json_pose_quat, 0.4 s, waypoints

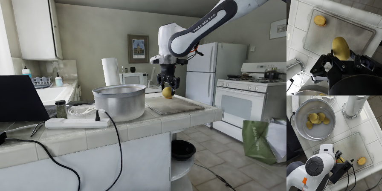R 675 8 86, 13 -23 -97, -98 8 -15, 68. Camera 219 692 243, 67 -71 -21, -73 -68 -3
{"arm": {"position": [0.675, 0.008, 0.086], "rotation": [0.028, 0.664, -0.736, 0.128], "gripper": 0.068}}

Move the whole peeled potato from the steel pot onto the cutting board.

{"arm": {"position": [0.672, -0.003, 0.064], "rotation": [0.028, 0.669, -0.731, 0.135], "gripper": 0.039}}
